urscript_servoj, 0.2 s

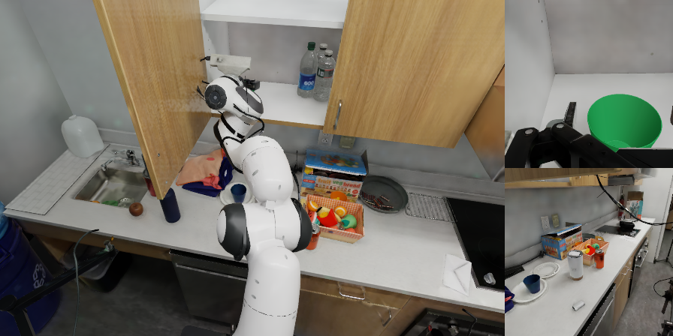R joints -1 37 31 -58 -71 152 -121, 880 247 618, 95 2 -30, 1 -100 -2, 88. Camera -143 -23 1122, 72 16 -67, 22 -98 0
servoj([-0.0246, 0.6388, 0.5336, -1.0064, -1.2355, 2.6536, -2.1150])
rq_move(0)

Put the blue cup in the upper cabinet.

servoj([-0.1192, 0.3873, 0.5270, -1.3571, -1.2699, 2.7204, -1.9561])
